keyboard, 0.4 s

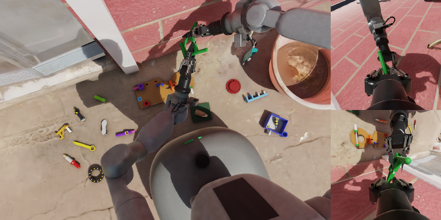R 82 784 340, -69 72 9, -70 -63 -33, 20. L 105 750 290, 18 -48 86, 49 80 35, 26. Camera 1142, 0 100 5, 100 0 0

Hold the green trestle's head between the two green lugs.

R> a5 r25 w4 i1 j10 x20 L> d1 r1 x3
